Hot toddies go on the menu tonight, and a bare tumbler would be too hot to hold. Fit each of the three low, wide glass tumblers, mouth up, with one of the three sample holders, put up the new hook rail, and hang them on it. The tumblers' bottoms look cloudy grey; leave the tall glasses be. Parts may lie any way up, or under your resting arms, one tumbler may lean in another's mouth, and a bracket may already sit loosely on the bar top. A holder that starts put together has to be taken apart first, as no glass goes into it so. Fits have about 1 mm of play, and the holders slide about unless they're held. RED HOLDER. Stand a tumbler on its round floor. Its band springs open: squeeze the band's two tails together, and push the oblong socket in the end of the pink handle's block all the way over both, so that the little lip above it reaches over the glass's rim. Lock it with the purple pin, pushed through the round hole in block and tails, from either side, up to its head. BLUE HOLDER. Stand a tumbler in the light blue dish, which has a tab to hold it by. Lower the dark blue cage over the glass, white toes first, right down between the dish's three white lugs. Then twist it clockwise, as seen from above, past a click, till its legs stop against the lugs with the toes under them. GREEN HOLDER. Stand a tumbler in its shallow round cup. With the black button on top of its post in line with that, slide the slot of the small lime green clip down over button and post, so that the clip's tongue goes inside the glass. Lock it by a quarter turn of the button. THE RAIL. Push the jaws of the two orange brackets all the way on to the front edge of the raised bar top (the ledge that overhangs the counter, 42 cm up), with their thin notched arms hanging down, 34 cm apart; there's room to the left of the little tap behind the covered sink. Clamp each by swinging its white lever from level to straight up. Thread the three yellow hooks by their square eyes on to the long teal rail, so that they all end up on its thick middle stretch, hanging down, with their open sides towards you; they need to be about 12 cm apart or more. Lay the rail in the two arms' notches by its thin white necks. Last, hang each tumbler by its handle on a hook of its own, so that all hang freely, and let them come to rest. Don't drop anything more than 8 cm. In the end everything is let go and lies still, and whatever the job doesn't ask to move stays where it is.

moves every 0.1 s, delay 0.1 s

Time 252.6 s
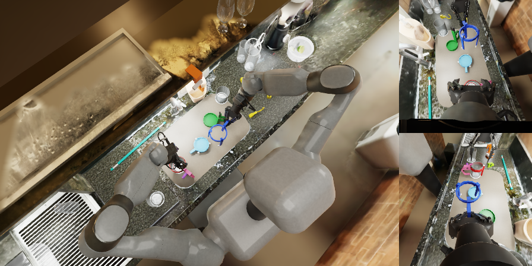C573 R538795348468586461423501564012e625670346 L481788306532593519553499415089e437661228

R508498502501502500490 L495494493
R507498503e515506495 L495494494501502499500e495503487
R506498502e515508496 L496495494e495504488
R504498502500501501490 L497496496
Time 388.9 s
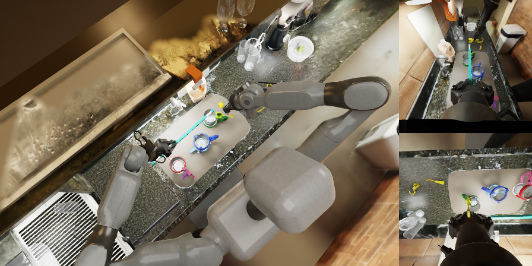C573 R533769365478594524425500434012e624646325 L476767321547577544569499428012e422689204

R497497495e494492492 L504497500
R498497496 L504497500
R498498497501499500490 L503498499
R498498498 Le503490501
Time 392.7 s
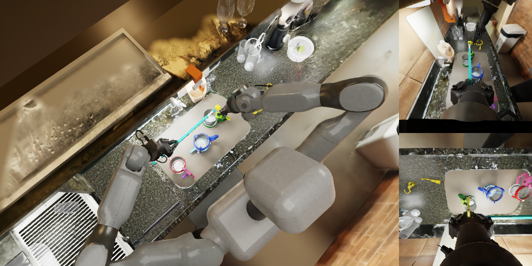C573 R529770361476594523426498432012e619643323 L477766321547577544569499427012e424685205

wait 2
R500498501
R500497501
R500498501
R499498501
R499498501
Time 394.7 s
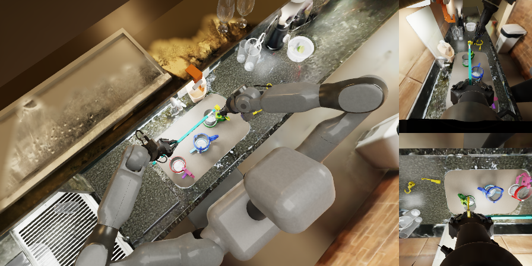C573 R528769361476594524426498433012e617642322 L477766321547577544569499427012e424685205

R493500493
R494501492
R491501490
R492501491
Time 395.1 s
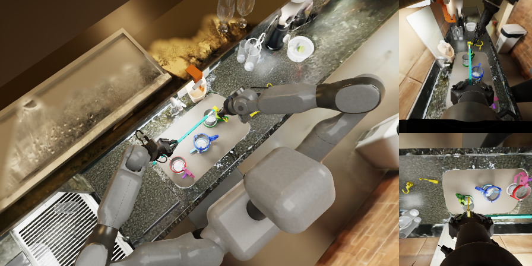C573 R525769358476594524426498433012e614640322 L477766321546577544569500428012e424685205

R494501492
R493501491
R493501491
R494501491
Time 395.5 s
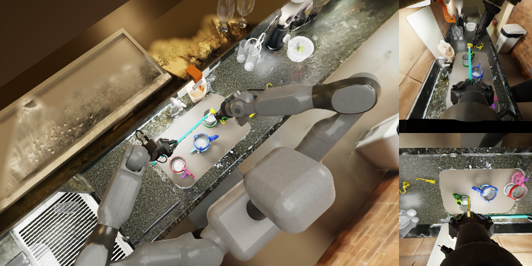C573 R522769356476594524426498433012e611639322 L477766321546577544569499428012e424685205

R494501492
R494501492
R496501493
R496500494
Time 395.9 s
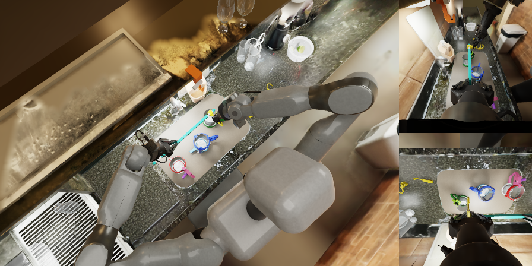C573 R520769353476594524426498433012e608638322 L477766321546577544569499427012e424685205

R496501494
R496501494
R497501495
R497501495
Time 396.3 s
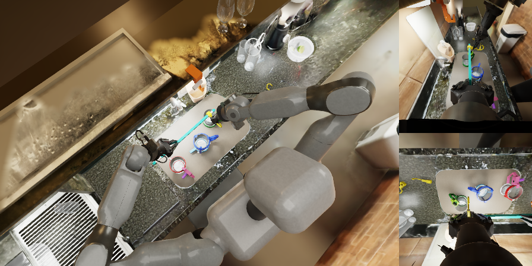C573 R518769352476594524426498433012e606638321 L477766321546577544569499427012e424685205

R497501495
R498501496
R498501496
R497500495
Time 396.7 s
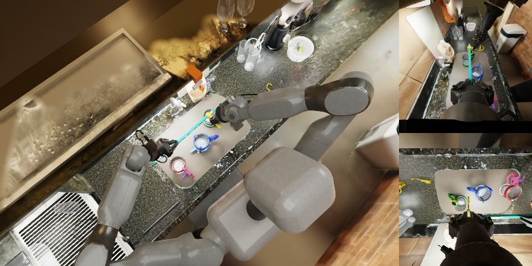C573 R517769351476594524426498433012e605637321 L477766321546577544569499427012e424685205

R496500494
R495500495
R496501495
R496501495
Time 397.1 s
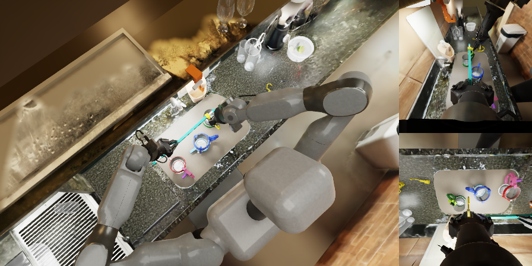C573 R516769349476594524426498433012e603637321 L477766321547577544569499427012e424685205

R497500496
R498500498
hold
hold
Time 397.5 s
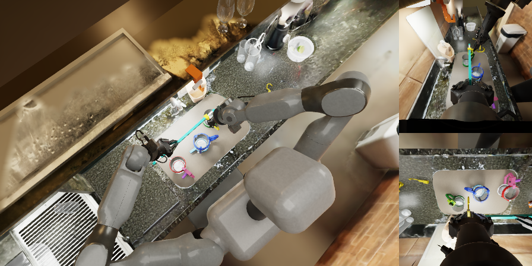C573 R515769348476594524426498432012e602637320 L477766321547577544569499427012e424685205

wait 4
R496500495
R492500491
R490500489
R490501490
R490500490
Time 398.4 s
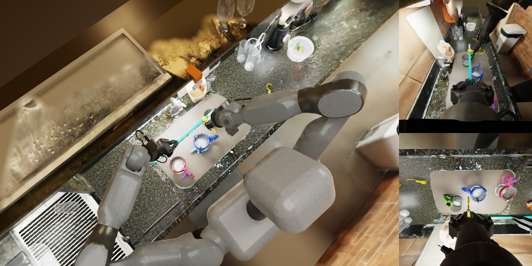C573 R511769344476594523426498433012e598636320 L477766320547577543569499427012e424685205

R490500490
R489500490
R489500490e492503506
R490500491e495504508
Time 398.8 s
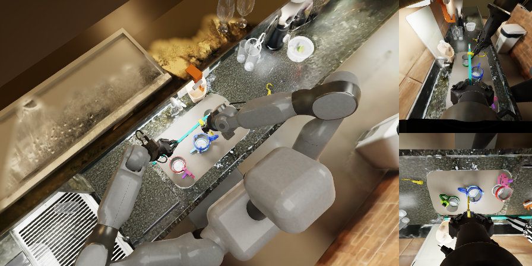C573 R507769341477594524426499432012e594635319 L477766320547577543569499427012e424685205

R489500489
R489500490
R489500490
R489500490e492504508
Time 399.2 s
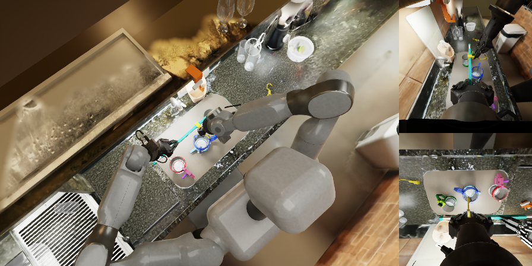C573 R503769337476594523426498433012e590636321 L477766320547577543569499427012e424685205

R491500491e495506511
R489500489
R489500490
R489500490
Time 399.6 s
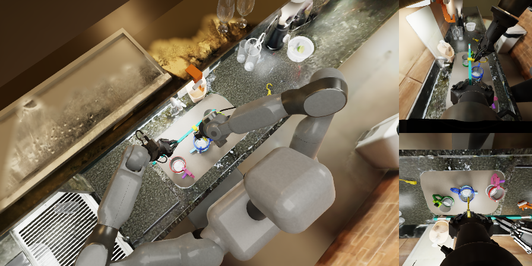C573 R499769333476594523426498432012e587638323 L477766320547577543569499427012e424685205

R489500490e492507510
R490500491e494509514
R489500489
R490500490
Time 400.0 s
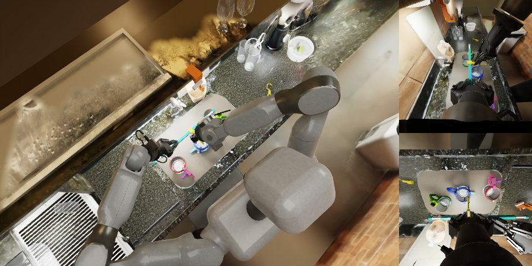C573 R495769329476594524426498432012e583639325 L477766320547577543569499427012e424685205

R491500492
R492500493e494508511
R492500493e496510514
R492500492
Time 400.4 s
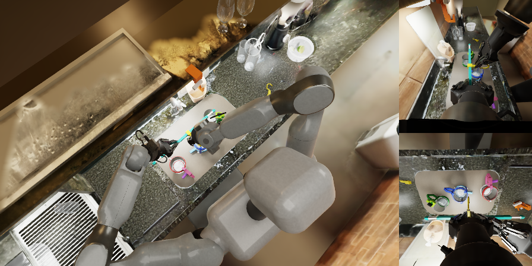C573 R492769326477594524426499432012e580640327 L477766320547577543569499427012e424685205

R494500494
R495500496
R495500496e497509511
R496500496e498511514
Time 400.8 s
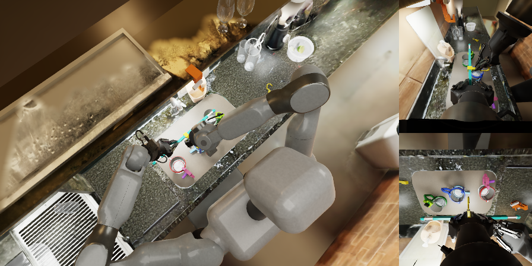C573 R490769325477594524426499432012e578642329 L477766320547577543569499427012e424685205

R495500494
R495500495
R495500496
R496500496e497508509
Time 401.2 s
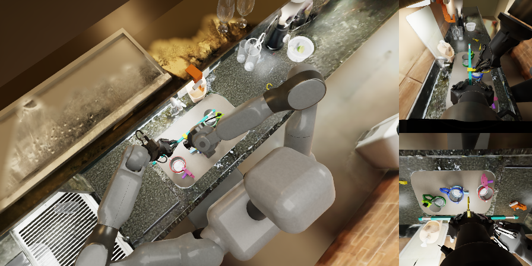C573 R488769323476594524426498432012e577645332 L477766320547577543569499427012e424685205

R496500497e498509511
R495500496
R495499496
R496500496
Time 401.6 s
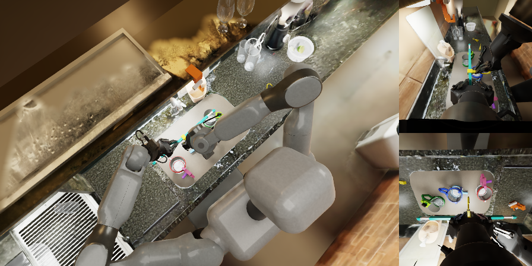C573 R487768322476594524426498432012e575647334 L477766320547577543569499427012e424685205

R496500496e497508508
R496500496e497510510
R496500497
R498500499
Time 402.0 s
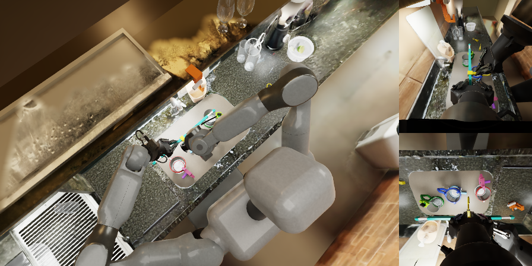C573 R485769320477594524426499432012e574649335 L477766320547577543569499427012e424685205

hold
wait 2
R500500500500500501514
R500500500500500500511
R500500500500500500509
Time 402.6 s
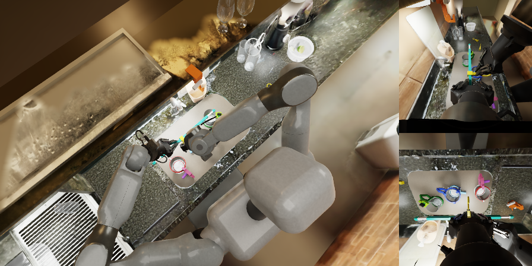C573 R485768320476594524426498432021e574649336 L477766320547577543569499427012e424685205

hold
hold
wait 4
R502494499
R503489497
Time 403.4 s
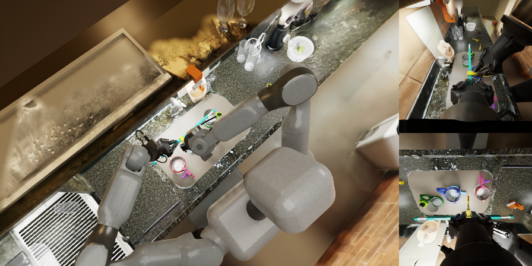C573 R485768320476594524426498433022e575649336 L477766320547577544569499427012e424685205

R503485496
R504485496e510500503
R504485497e511502504
R507492499499498499500
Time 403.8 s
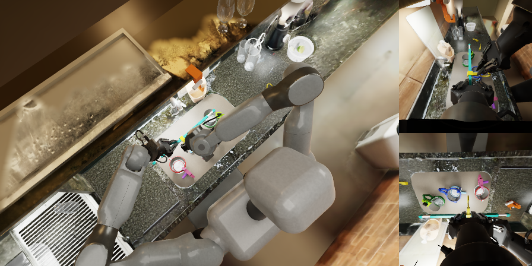C573 R487762319476594524426498433022e578648336 L477766320547577544569499427012e424685205

R512498503499496499500
R514500507500496499500
R515501508500496498500
R514502508500495498500
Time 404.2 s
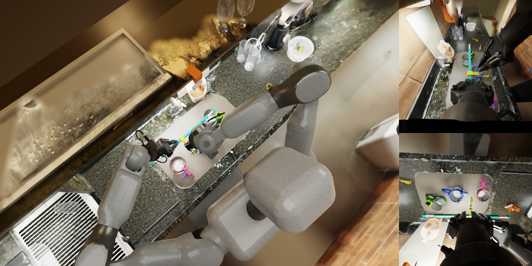C573 R491762320477595522431500428022e584649338 L477766320547577543569499427012e424685205

R514502507500496498500
R514503507499496498500
R512504508500496499500
R512506509500496499500
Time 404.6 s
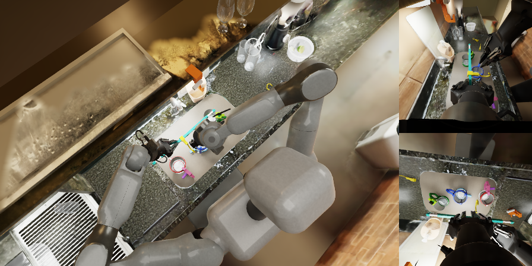C573 R496763323478595520435501424022e590651340 L477766320547577544569499427012e424685205

R514507507499496498500
R513507508499496498500
R513507507500496498500
R513507507500496498500
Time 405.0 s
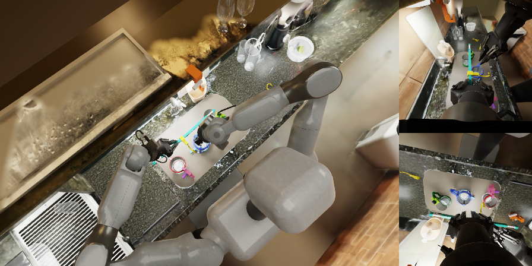C573 R501765326479596519440503420022e595654343 L477766320547577544569499427012e424685205

R511506505499496499500
R511506506499497499500
R513507507499496498500
R513508507499496498500
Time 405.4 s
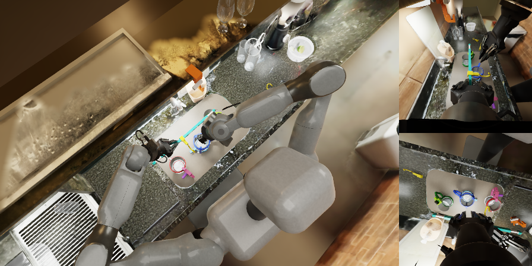C573 R505767329479596517446503416022e600656344 L477766320547577544569499427012e424685205

R513507507499496498500
R514507506499496498500
R513507507500496498500
R513508507500496498500
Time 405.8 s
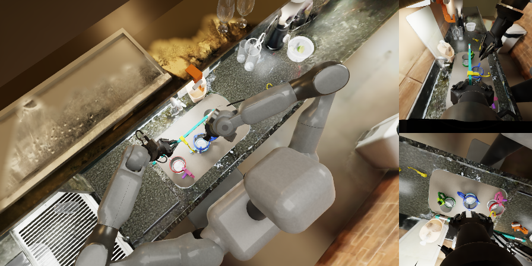C573 R510770332481597516451505413022e605660346 L477766320547577544569499427012e424685205

R511507505499497499500e512511506
R511506505499497498500
R512507505499496498500
R513507507499496498500
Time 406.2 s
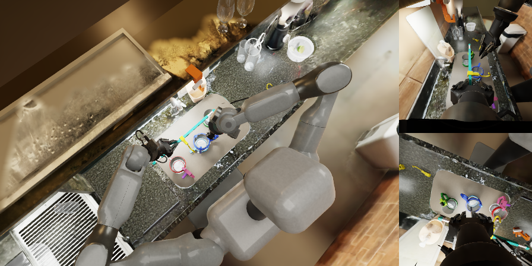C573 R514772334482597515457505410022e609663348 L477766320547577544569499427012e424685205

R514508506499496498500
R513507507499496499500
R513507506499496498500
R513507506499496498500e512505499
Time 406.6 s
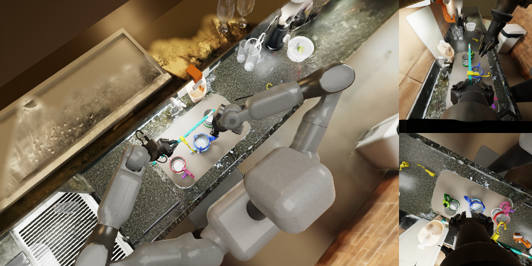C573 R519774337484598513463506407022e615667349 L477766320547577544569499427012e424685205

R510506505500497499500
R511505507500497499500
R513506506499496498500
R513507507500496498500
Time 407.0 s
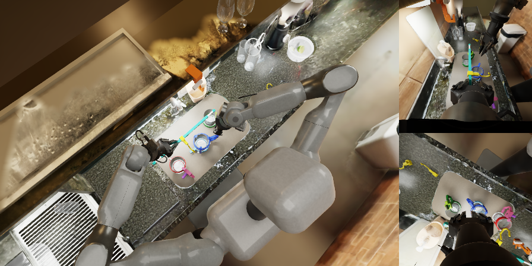C573 R522777338484598509468504405022e617666347 L477766320547577544569499427012e424685205

R515505512502496497500
R515505510501496497500e493468476
R516505511501496497500e494473479
R515505512501496497500
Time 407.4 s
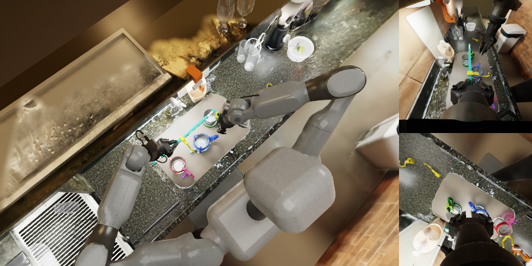C573 R527779341486599509475505403022e616656340 L477766320547577544569499427012e424685205

R512504509501497498500
R511504508500497498500
R512505508500497498500e497489490
R514506510501497498500
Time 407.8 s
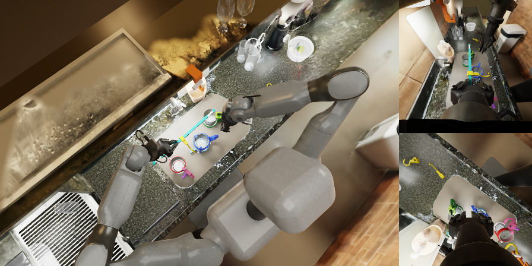C573 R532781344488599508480506402022e616652336 L477766320547577544569499427012e424685205

R513505510501496498500
R513506507499496498500e499493493
R514506509500496498500e496491492
R514505511501496498500
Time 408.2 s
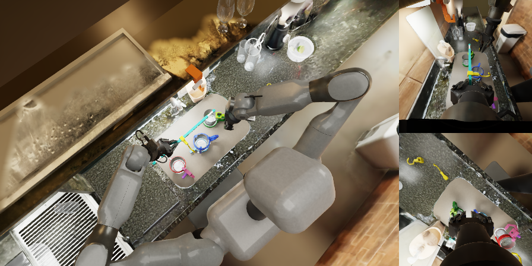C573 R536784347490599508487506401022e616650334 L477766320547577544569499427012e424685205

R511504508500497498500
R510505507500498498500e491490492
R511506508500497498500e486485488
R516505511501496497500
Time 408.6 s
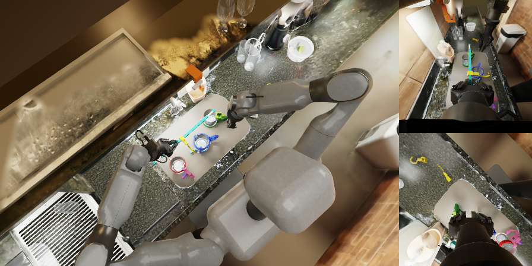C573 R540786349491599507493506400022e615648333 L477766320547577544569499427012e424685205

R515505511500496498500
R513505509500496499500e487488490
R512506508500497499500e478483486
R517505511501496496500
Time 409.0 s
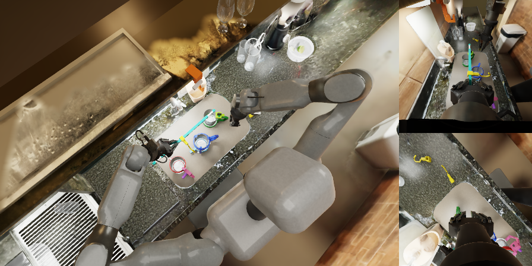C573 R545788352492600506500506400022e612645330 L477766320547577544569499427012e424685205

R513504509501497497500
R511505508500497498500e485492494
R512506507500496498500e483492494
R517506511501496496500
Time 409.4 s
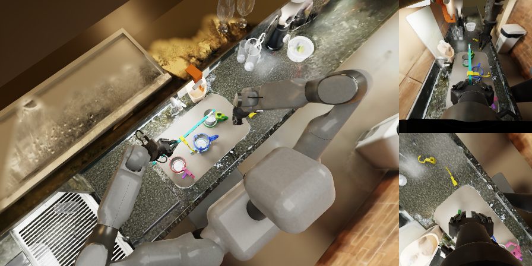C573 R549790355494600506506506400022e607642328 L477766320547577544569499427012e424685205

R515506509500497497500
R514506509500497498500
R513507508500496499500
R513507508499496498500
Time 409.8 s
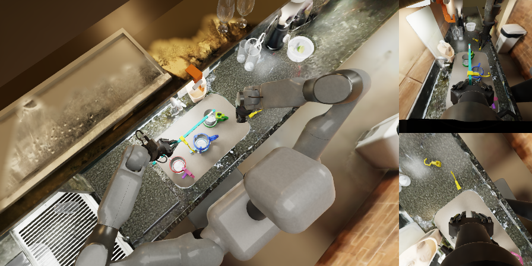C573 R554792358497600506512506401022e605642328 L477766321547577544569499427012e424685205

R511505506499497498500
R511505508500497499500
R513506507500497499500
R514507508500497498500
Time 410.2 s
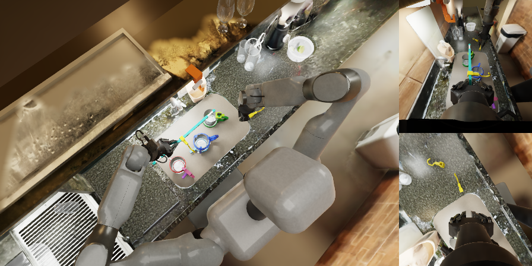C573 R558794360498600505518505402022e606643330 L477766321547577544569499427012e424685205

R513507508500496498500e510509508
R513507508500496498500e514510509
R512507506499497498500
R513506507499496498500
